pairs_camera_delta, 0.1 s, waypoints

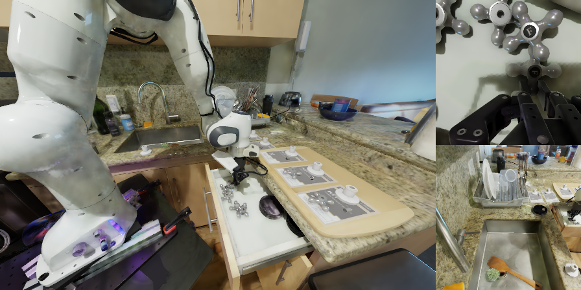R 92 182 647, 2 88 47, -54 -39 75, 15. Camera 534, -2 -89 -46

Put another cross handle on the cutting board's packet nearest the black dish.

position x=+11 y=+1 z=-11 grip=-15
